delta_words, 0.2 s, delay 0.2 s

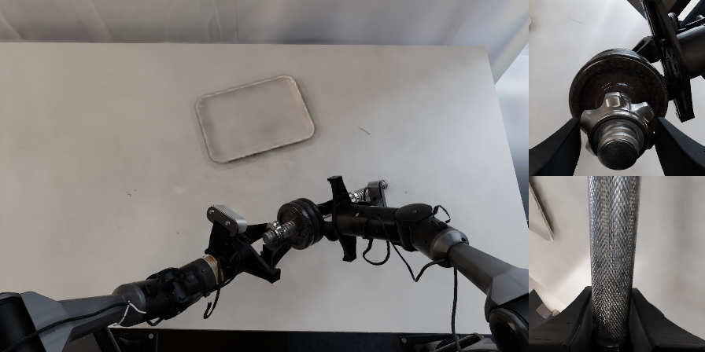R 96 824 278, -65 69 31, 20 55 -81, 25. L 12 777 221, 75 44 50, 66 -44 -60, 54. Camera 930, -1 91 41, 100 1 0

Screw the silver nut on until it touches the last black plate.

R up 5 away 4 tipaway 1 close 25 L right 2 up 1 tipaway 51 cw 29 tipleft 34 close 5
